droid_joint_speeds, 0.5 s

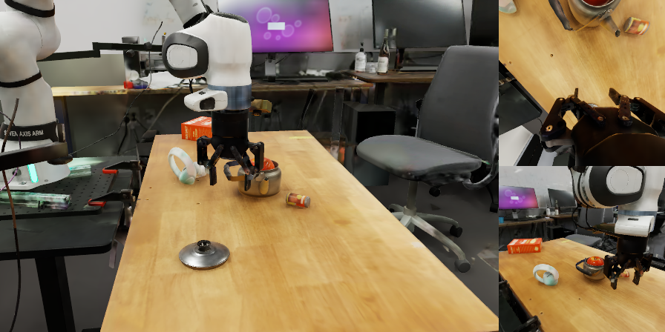R joints -11 17 -13 -136 7 152 87, 460 -216 92, -1 0 -100, 89 -46 -1, 71. Camera 399 -1084 435, 11 94 -33, 99 -12 0

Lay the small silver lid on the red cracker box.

[-0.19, 0.07, -0.04, 0.05, 0.06, 0.00, -0.27, 0.25]
